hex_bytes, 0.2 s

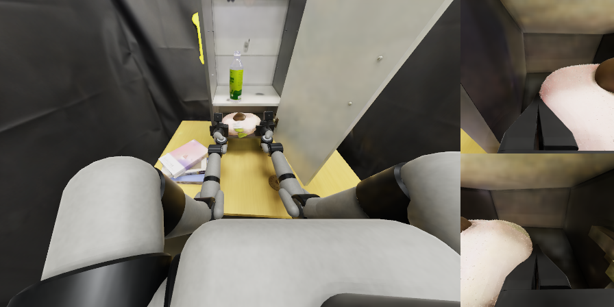R 173 402 675, -15 -1 99, 99 0 15, 0. L -54 407 671, 10 0 99, 99 0 -10, 0. Base. Camera 597, 0 70 71, 100 1 0

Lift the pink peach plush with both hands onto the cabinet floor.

7F68567C97477FE7F9FFF7F57B57E185F7F7810FFF800800800
